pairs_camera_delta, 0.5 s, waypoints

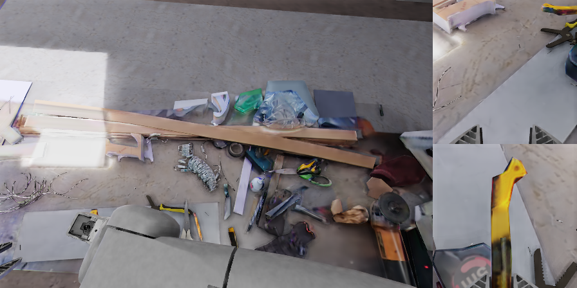R -227 221 528, -38 28 88, 28 -88 39, 15. L -483 260 471, 43 -16 89, 72 65 -24, 38. Camera 706, 4 -38 -92

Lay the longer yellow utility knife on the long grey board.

R: position x=-102 y=-1 z=+15 rotation rx=+1.4 ry=-6.4 rz=-12.6 grip=-15 | L: position x=+0 y=+0 z=+0 grip=-1
